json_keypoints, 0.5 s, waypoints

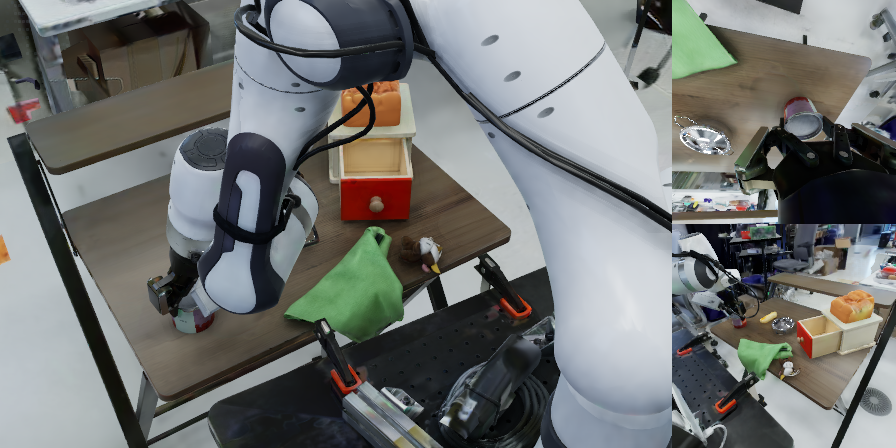R 527 278 46, 28 9 -96, -30 95 0, 66. Camera -317 436 954, 67 -31 -68, -42 -91 0
{"arm": {"points": [493.4, 267.0, 161.0, 539.6, 236.7, 46.0, 514.0, 318.9, 46.4]}}

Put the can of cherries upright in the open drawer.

{"arm": {"points": [511.7, 212.7, 240.7, 549.5, 194.9, 125.9, 542.4, 240.7, 125.8]}}
